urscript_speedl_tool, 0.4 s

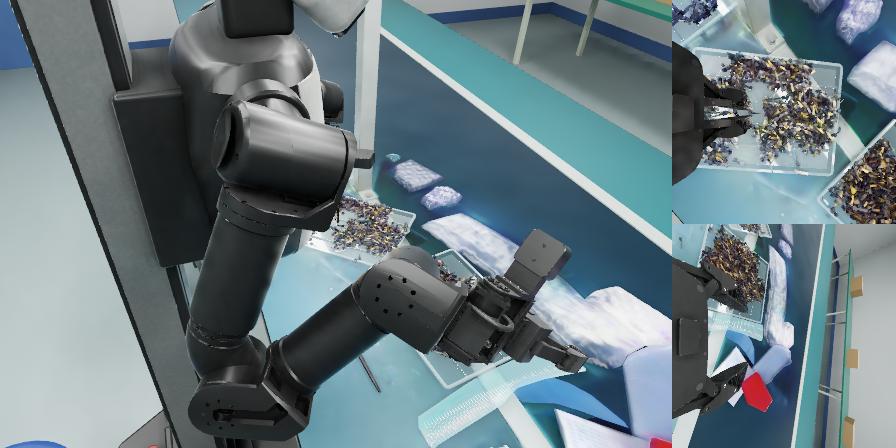R 324 587 490, 66 60 45, 57 -1 -82, 92. L 0 794 1035, 16 98 -6, -35 0 -94, 8. Camera 812, 0 61 79, 100 0 0

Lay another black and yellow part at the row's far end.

speedl(in_tool([0.000, 0.000, 0.000, 0.00, 0.00, 0.00]), a=5) # right
rq_move(0) # right
speedl(in_tool([0.002, 0.001, -0.020, -0.01, 0.00, 0.00]), a=5) # left
rq_move(255) # left
